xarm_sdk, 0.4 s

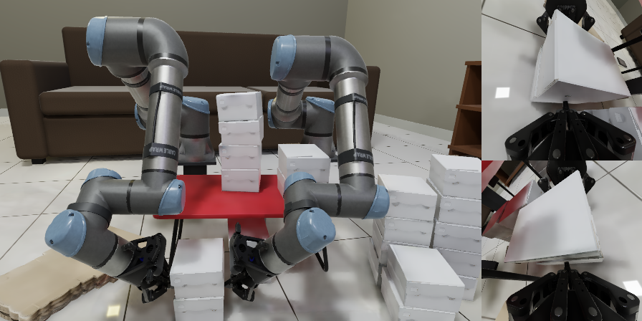R 537 -299 55, -38 57 -73, 86 -6 -50, 0. L 549 -160 54, -45 -51 -73, -87 6 50, 1. Camera 1203 -216 569, -95 12 -28, 12 99 1
right.set_servo_cartesian([537.3, -298.6, 54.7, -145.7, -27.8, 68.3])
right.set_gripper_position(2)
left.set_servo_cartesian([548.8, -160.1, 54.4, 145.6, -28.1, -75.9])
left.set_gripper_position(6)

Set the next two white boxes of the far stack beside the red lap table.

right.set_servo_cartesian([532.1, -295.8, 55.4, -145.7, -28.1, 68.4])
right.set_gripper_position(0)
left.set_servo_cartesian([543.1, -162.0, 56.7, 145.7, -28.4, -75.8])
left.set_gripper_position(4)
